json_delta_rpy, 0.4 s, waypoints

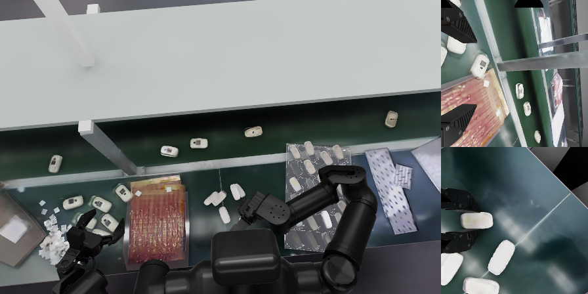R 230 -70 13, 1 0 -100, 68 73 1, 31. L 271 448 127, 77 -30 -56, -37 -93 -3, 108. Camera 77 42 1265, 35 -2 -94, -9 -100 -1

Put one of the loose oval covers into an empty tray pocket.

{"right": {"position": {"x": -1.9, "y": -2.4, "z": 70.7}, "rotation": {"roll": -0.2, "pitch": 0.5, "yaw": -0.2}, "grip": 0.20}}
